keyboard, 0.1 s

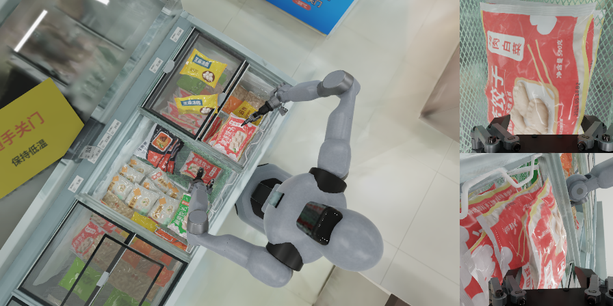R 100 1291 291, -78 32 -54, -25 -95 -19, 71. L -199 1576 15, -14 92 35, -46 26 -85, 89. Camera 1627, 2 99 10, 100 -2 0

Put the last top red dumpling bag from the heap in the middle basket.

R> a1 r1 x1 L> a1 f1 s1
